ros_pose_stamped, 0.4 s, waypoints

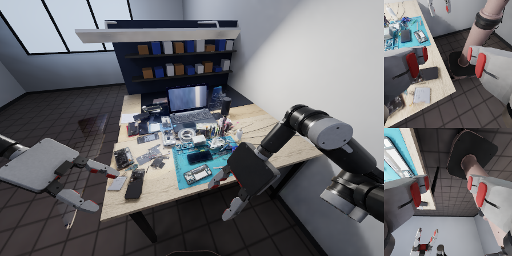R 309 -113 126, -14 42 -90, -96 -29 1, 106. L 318 315 207, -11 -76 -64, -99 15 -2, 106. Base. Camera 77 1 691, 78 -1 -62, -2 -100 0
right_pose: {position: {x: 0.3085, y: -0.1126, z: 0.1262}, orientation: {x: -0.783, y: 0.579, z: 0.186, w: 0.132}}
right_gripper: {position: 0.1060}
left_pose: {position: {x: 0.3184, y: 0.3150, z: 0.2068}, orientation: {x: 0.587, y: -0.690, z: 0.280, w: 0.316}}
left_gripper: {position: 0.1060}
base: {forward: 0.0000, left: 0.0000, turn_left: 0.000}

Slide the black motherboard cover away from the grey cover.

right_pose: {position: {x: 0.3087, y: -0.1128, z: 0.1262}, orientation: {x: -0.782, y: 0.580, z: 0.186, w: 0.132}}
left_pose: {position: {x: 0.3184, y: 0.3148, z: 0.2065}, orientation: {x: 0.587, y: -0.690, z: 0.280, w: 0.317}}
base: {forward: 0.0194, left: 0.0040, turn_left: -0.015}
